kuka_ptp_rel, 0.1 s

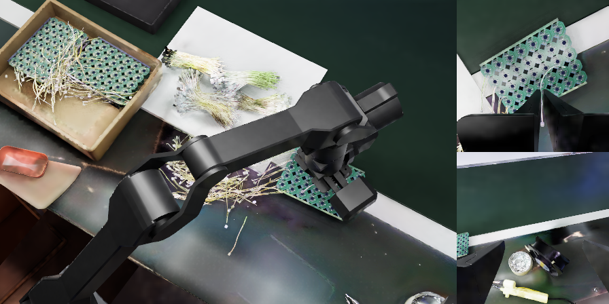R joints 0 69 73 -43 1 0, 354 -232 284, 78 -1 -63, -1 -100 1, 86. L joints -18 131 116 -69 0 -5, 445 88 68, 9 -3 -100, -22 -98 1, 1. Camera 76 -55 975, 30 28 -91, 69 -73 0

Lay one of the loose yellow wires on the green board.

R: GRIP(86.0)
L: PTP_REL {A1 -0.18, A2 1.28, A3 1.77, A4 -0.41, A5 0.18, A6 0.57}
L: GRIP(0.0)
